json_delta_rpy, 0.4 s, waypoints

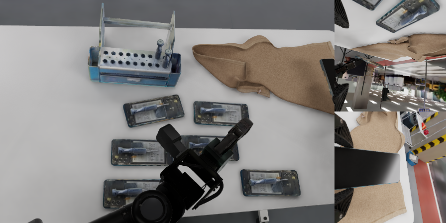R 556 -477 67, 73 40 -55, 27 -91 -31, 74. L 419 -127 141, 59 -76 -28, 27 -14 95, 94. Camera 152 207 889, 38 -16 -91, -6 -99 15

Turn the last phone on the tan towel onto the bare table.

{"right": {"position": {"x": -72.1, "y": 130.0, "z": 40.2}, "rotation": {"roll": 22.8, "pitch": -8.9, "yaw": 2.0}, "grip": 0.59}, "left": {"position": {"x": -0.4, "y": -5.6, "z": 18.8}, "rotation": {"roll": -2.9, "pitch": -19.7, "yaw": -6.7}}}
